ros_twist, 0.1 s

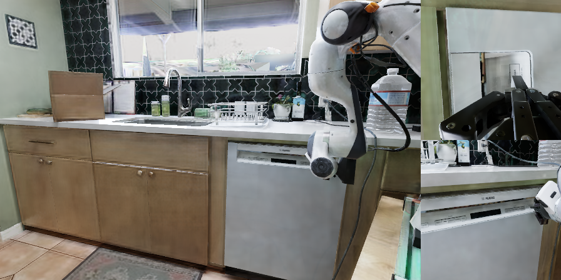R 364 -354 -146, 17 -95 -25, -7 25 -97, 0. Camera 89 737 181, 68 -70 -21, -71 -70 1

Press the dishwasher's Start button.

twist: {linear: {x: 0.029, y: -0.043, z: -0.028}, angular: {x: 0.02, y: -0.03, z: 0.02}}
gripper: {position: 0.000}
